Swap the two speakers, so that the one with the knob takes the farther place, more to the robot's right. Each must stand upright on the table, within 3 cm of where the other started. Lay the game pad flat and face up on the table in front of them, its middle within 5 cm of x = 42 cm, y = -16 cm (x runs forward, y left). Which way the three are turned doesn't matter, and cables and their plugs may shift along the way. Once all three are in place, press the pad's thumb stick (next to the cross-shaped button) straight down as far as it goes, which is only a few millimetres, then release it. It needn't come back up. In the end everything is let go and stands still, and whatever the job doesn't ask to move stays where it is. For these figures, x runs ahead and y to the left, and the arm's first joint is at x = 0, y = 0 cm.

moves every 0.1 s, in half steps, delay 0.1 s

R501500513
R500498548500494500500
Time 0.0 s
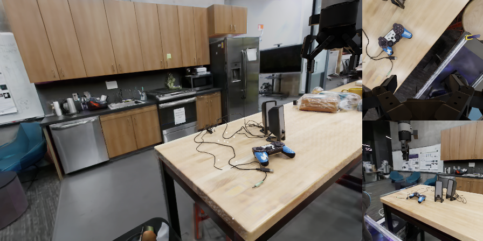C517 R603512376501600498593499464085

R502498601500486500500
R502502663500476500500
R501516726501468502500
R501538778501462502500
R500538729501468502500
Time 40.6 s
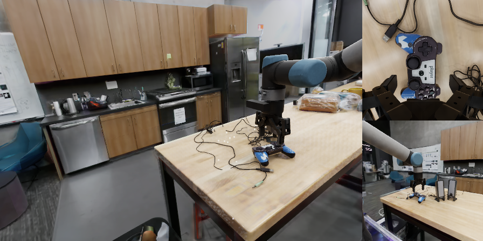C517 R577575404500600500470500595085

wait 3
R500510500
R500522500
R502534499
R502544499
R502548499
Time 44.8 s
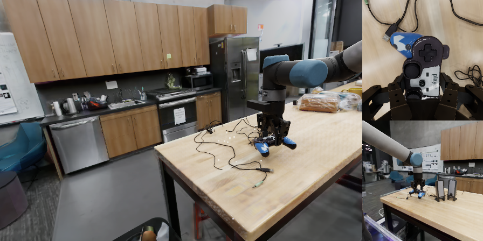C517 R578575404500600500470500595055

R668506552500492500490
R721506555500490500490
R755506547500488500490
R703506532500490500490
R701506517500492500490
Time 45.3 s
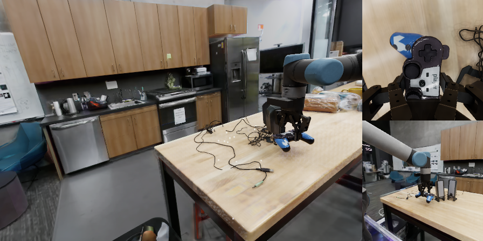C517 R603575411500600500466500594055

R679506505500492500490
R649506500500494500490
R604504496
R563504496
R533502497
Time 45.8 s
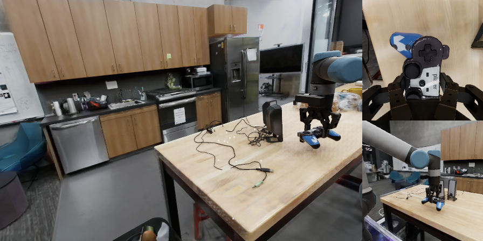C517 R628576413500600500463500593055

R514502498
R506502498
hold
hold
hold
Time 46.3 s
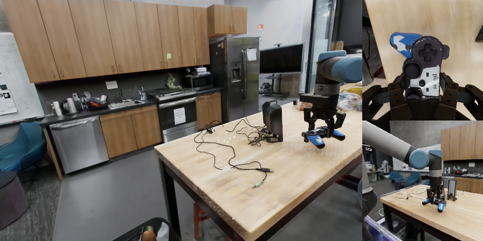C517 R631576412500600500462500593055

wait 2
R500512500
R500524500
R501534502
R500544500
R500548500
R500542500
R500532500
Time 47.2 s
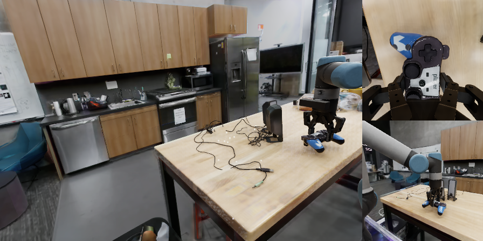C517 R631581412500600501462500593055

R500522500
R500514500
R500508500498500501521
R500504500498500501521
R500490500498500501521
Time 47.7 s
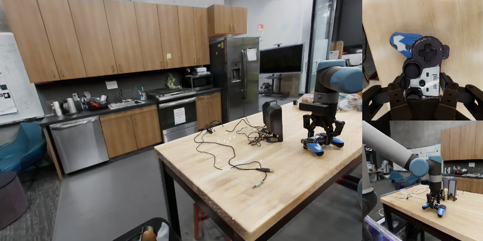C517 R631584412500600500462500593055

R500478500498500501521
R501464502500500500515
R501454502
R501450502
R501458502
